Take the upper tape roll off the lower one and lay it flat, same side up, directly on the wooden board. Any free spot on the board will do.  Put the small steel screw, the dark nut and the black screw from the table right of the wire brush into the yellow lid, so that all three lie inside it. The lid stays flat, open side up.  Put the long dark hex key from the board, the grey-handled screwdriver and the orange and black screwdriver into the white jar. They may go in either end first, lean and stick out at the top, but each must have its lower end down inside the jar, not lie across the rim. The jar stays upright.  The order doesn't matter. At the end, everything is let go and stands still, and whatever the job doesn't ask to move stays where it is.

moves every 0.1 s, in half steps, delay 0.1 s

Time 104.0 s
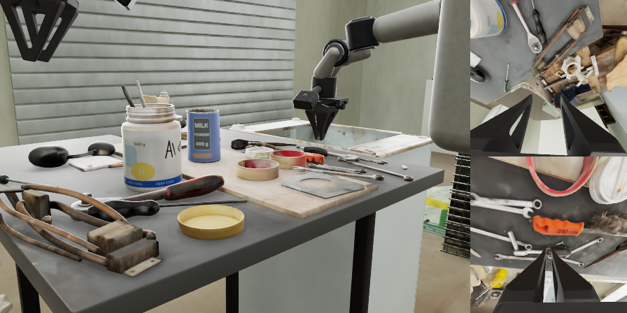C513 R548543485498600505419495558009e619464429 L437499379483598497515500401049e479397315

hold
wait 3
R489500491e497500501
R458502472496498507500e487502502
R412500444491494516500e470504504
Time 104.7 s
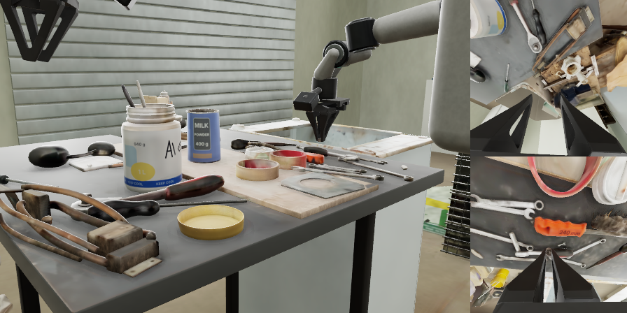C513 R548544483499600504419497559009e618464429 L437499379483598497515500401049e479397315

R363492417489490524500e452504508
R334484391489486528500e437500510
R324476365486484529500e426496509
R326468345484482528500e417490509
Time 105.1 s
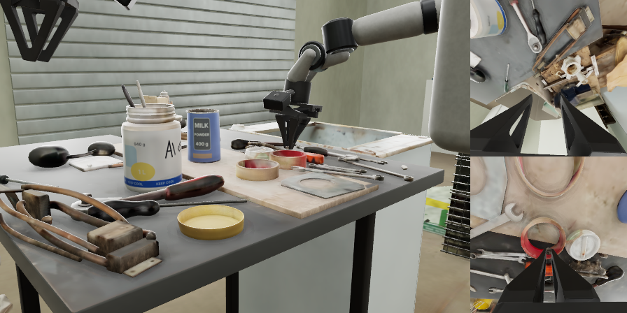C513 R523545462485599493416491553009e610464430 L437499379483598497515500401049e479397315

R335462327485480523500e409484506
R358462315488478518500e404476504
R386464315493476512500e404470499
R418472323498474508500e407466494
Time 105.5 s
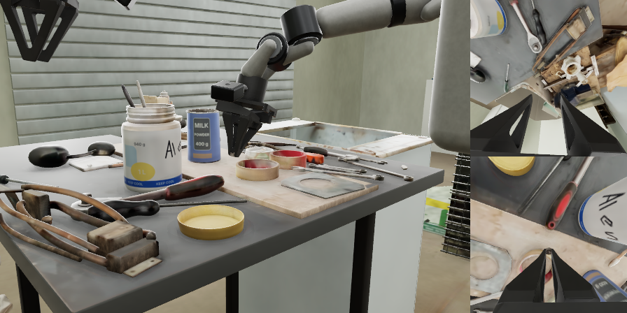C513 R498541430476595480411487544009e595462431 L437499379483598497515500401049e479397315

R448482340503476504500e412462490
R476494363509478500500e418460486
R497502391513480498500e428460485
R507506422515482497500e438464484
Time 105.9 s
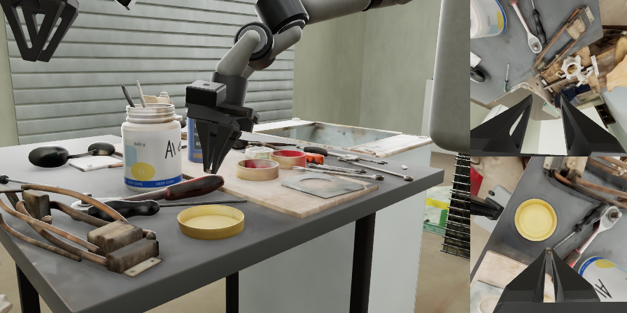C513 R490540393480595476405487527009e577455429 L437499379483598497515500401049e479397315

R510508449517484498500e450468483
R509506468514488499500e462476486
R500502484509494500500e477484492
R492498498e489492496
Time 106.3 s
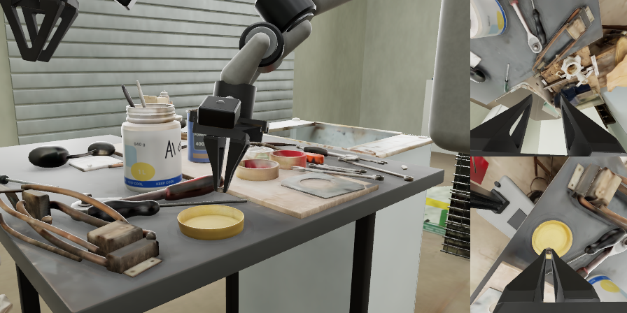C513 R494542382486597482402489516009e569450426 L437499379483598497515500401049e479397315

R491496504
R494496503
R494498503
R493498501
R493498501
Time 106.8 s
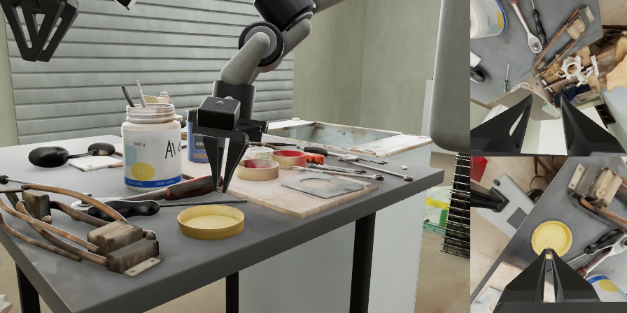C513 R494542382486598483402489516009e568449426 L437499379483598497515500401049e479397315

R495498502
R497498501
hold
hold
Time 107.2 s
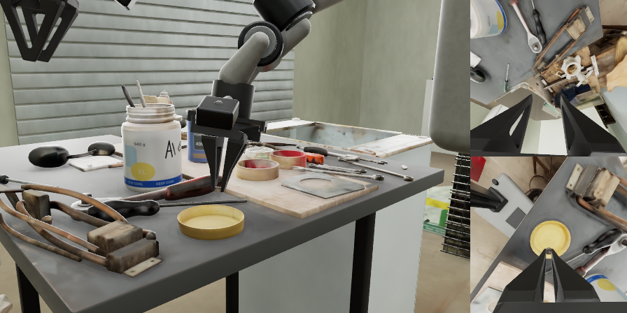C513 R493542382485598484402488516009e567449425 L437499379483598497515500401049e479397315

hold
R477520496
R457540492
R460546485
R474538472495496502500
R489526482
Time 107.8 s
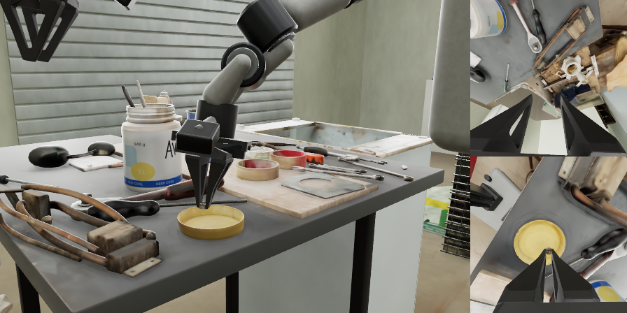C513 R487549383485598486402487517009e563453422 L437499379483598497515500401049e479397315

R496516491
R499508493
R498506492
R498504492497498501514
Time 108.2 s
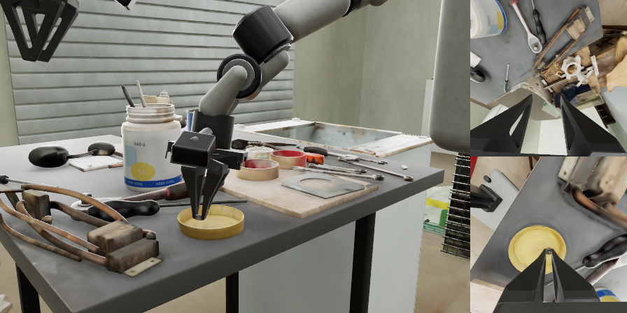C513 R486552382485598485402488517009e562456420 L437499379483598497515500401049e479397315

R498502495497498501513
R499500493499498502509
R498502495
R498500495
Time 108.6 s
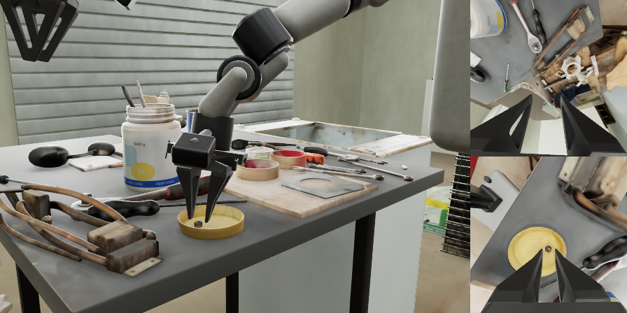C513 R486553382485598485402488516020e562456420 L437499379483598497515500401049e479397315

R499500493
R507482499498502499495
R515462506497504501495
R538460522499512502500
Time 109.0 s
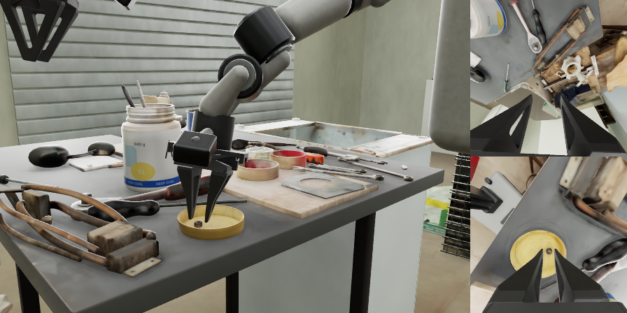C513 R487551379485597483402487515017e563456421 L437499379483598497515500401049e479397315

R555470549501520503500
R565482552499520502500
R545488539500514500500
R532488529500512500500
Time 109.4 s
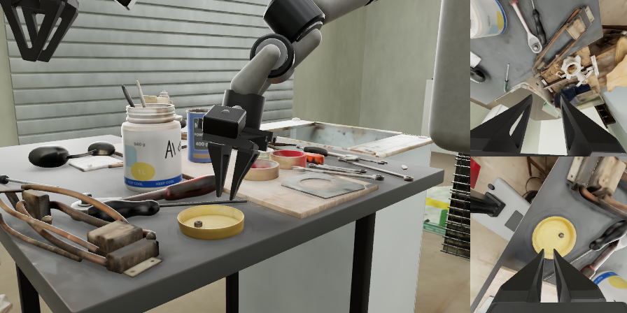C513 R496545385481597483404486525015e572452427 L437499379483598497515500401049e479397315

R527484522499510502500
R529484521499510502500
R527490529502510501500
R521492521500508500500
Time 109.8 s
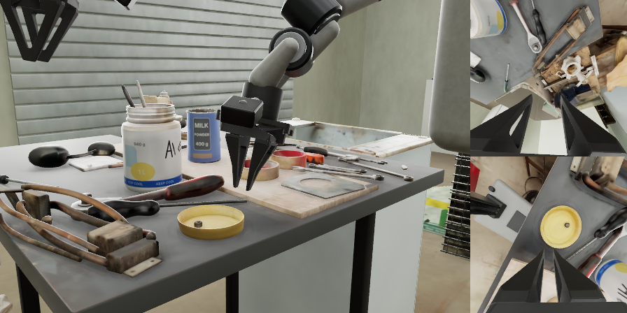C513 R501543387479596483406485530015e577450430 L437499379483598497515500401049e479397315

R516492516500508500500
R513494514500506500500
R511494513499506502500
R508494514
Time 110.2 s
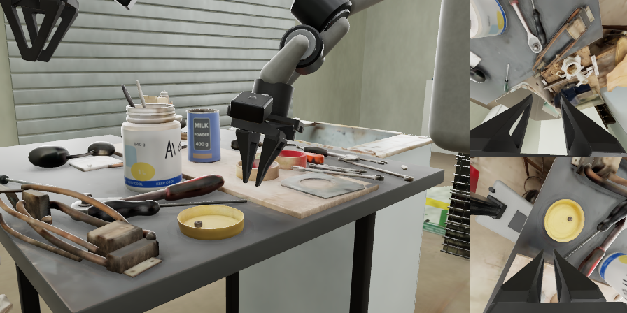C513 R505542389478596483407484533015e581449432 L437499379483598497515500401049e479397315

R509492512
R509492512500504500500
R506492510
R503496506
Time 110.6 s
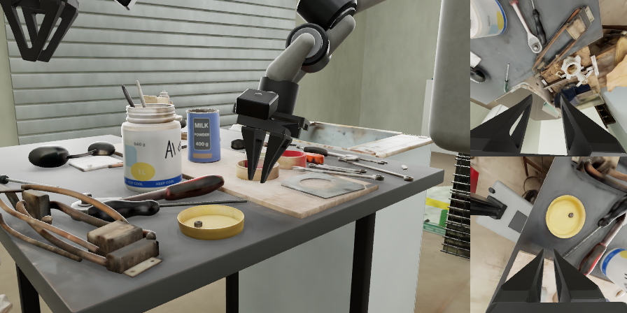C513 R507541390477596483408484535015e583448432 L437499379483598497515500401049e479397315

R501496507
R501496507
R501496507
R501498507
R499498506
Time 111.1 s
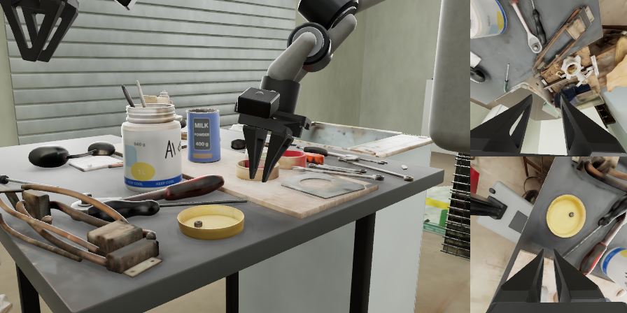C513 R507541391477596483408484536015e584448433 L437499379483598497515500401049e479397315

hold
hold
hold
hold
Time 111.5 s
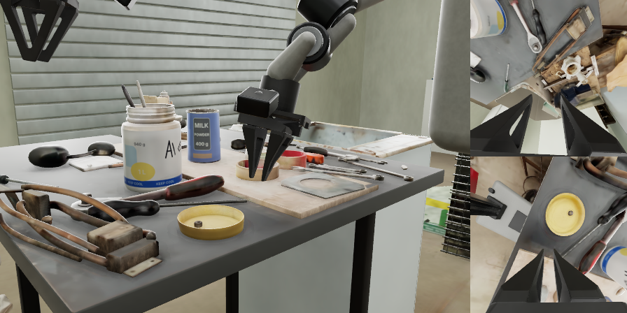C513 R507541391477596484408484536015e584448433 L437499379483598497515500401049e479397315

hold
R494500510502504501500e500502500
R480498544503516502500e502504501
R463498591506532501500e504510500
R458500641509550500500e508514502
R472504672506562497500e512518502
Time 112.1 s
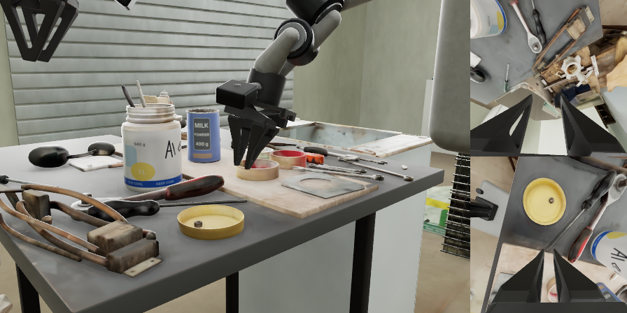C513 R500538404472596491415480549015e584448433 L437499379483598497515500401049e479397315

R494506694505572496500e514522503
R526510712501580494500e519524504
R564518713499584490500e521524503
R600526698493588487500e521526503
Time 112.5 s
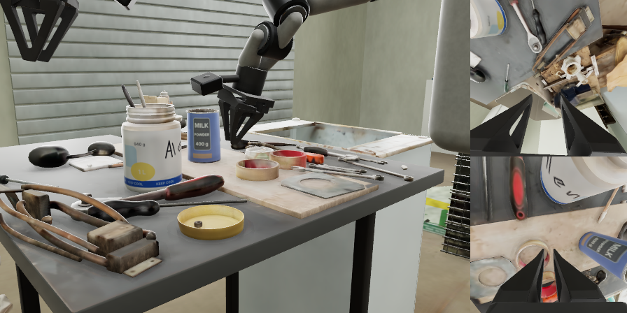C513 R498536446474596509451479584015e587452434 L437499379483598497515500401049e479397315

R628534673489588487500e524526502
R645540638485582487500e524524502
R653544604482576488500e525522500
R646544570481568489500e523520499
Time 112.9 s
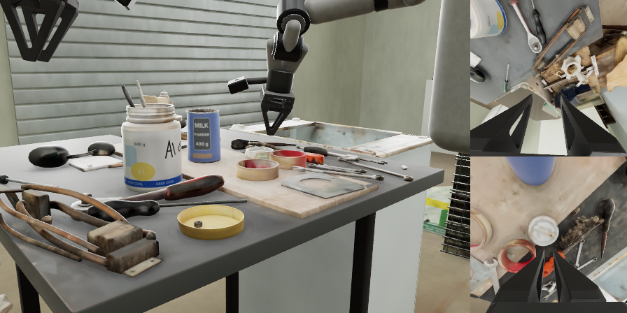C513 R522539481488598514507487599015e591455435 L437499379483598497515500401049e479397315

R625540543482556492500e519518499
R597536520483540493500e513516498
R557526504489524496500e508512498
R524516495495508497500e504508497
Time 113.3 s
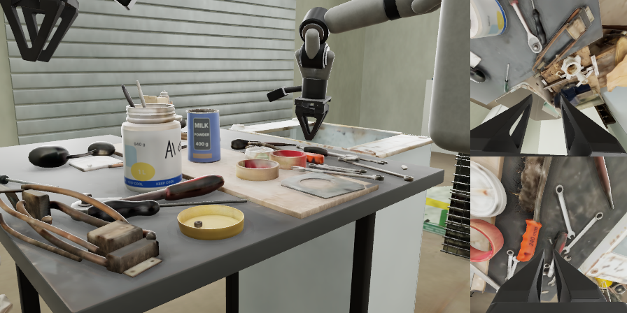C513 R543544491496600508540495591015e594458435 L437499379483598497515500401049e479397315

R505510491
R500510491
R500510491
R499508493
R499508493
R500506496
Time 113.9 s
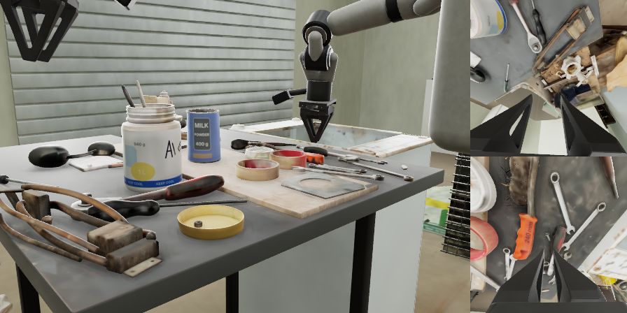C513 R547546491498600506544496590015e595458435 L437499379483598497515500401049e479397315

R500504496
R497502496
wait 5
R494510499502504501500
R490518497503508502500
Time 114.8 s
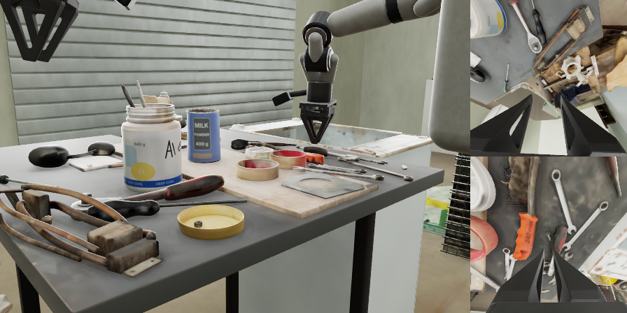C513 R547546491498600505544496590015e595459434 L437499379483598497515500401049e479397315

R487526495503510502500
R494526494504510500500
R499518497503508499500
R503516499
